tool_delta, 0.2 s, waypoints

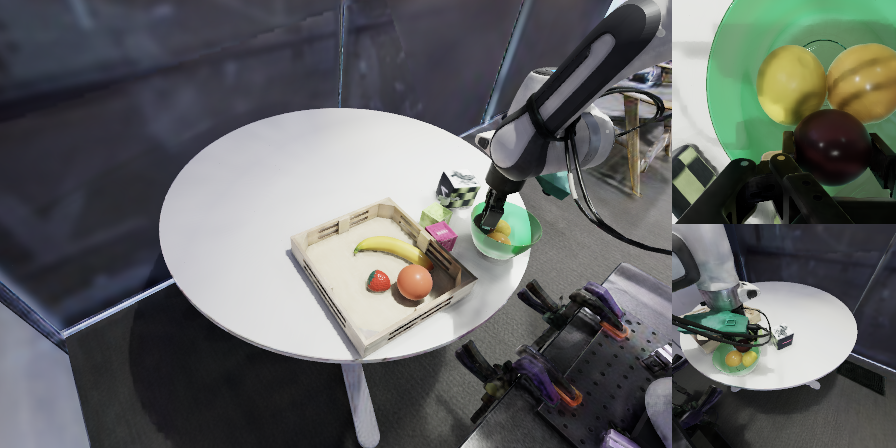R 359 549 563, 0 100 0, -38 0 -93, 54. Camera 613, 1 70 71, 100 -2 0

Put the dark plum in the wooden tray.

R505501487500500500460
